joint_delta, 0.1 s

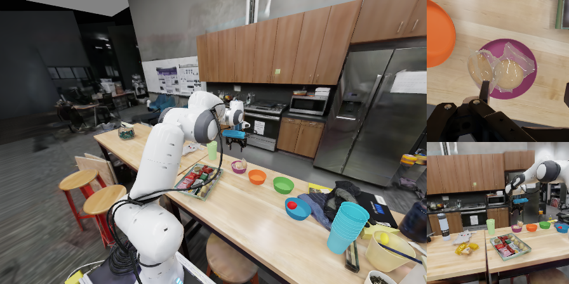R joints -3 29 6 -84 -4 114 -2, 702 19 187, 0 -1 -100, -8 100 -1, 77. Camera -127 -335 701, 75 49 -44, 52 -85 -5

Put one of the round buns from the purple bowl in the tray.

R497532504545502489477501
